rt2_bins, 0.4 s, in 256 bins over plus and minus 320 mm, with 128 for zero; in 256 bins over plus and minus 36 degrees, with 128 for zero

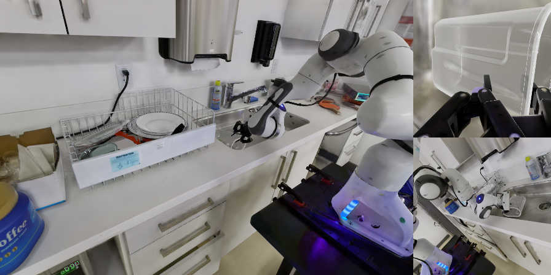R 646 -97 678, 61 9 -78, -77 -14 -62, 41. Camera -39 691 1252, 67 -55 -50, -60 -79 7

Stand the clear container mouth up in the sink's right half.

0 133 129 137 129 129 128 253
